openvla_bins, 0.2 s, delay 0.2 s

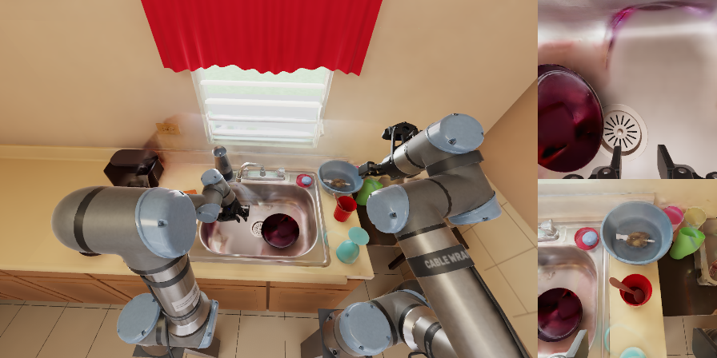R 341 -7 683, 2 24 97, 100 6 -4, 88. L -128 193 1024, 29 65 71, -96 17 24, 34. Camera 911, 1 -67 -74

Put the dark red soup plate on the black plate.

128 128 128 128 128 128 255 131 130 132 127 130 126 97
